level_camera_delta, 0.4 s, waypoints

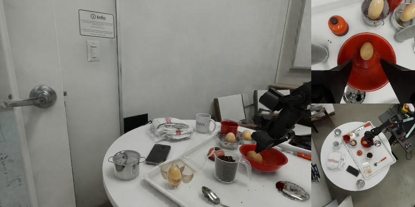R 419 336 636, -20 92 33, 87 0 50, 66. Camera 419, 0 25 97, 100 -2 0

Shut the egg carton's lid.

R500479500501500500514
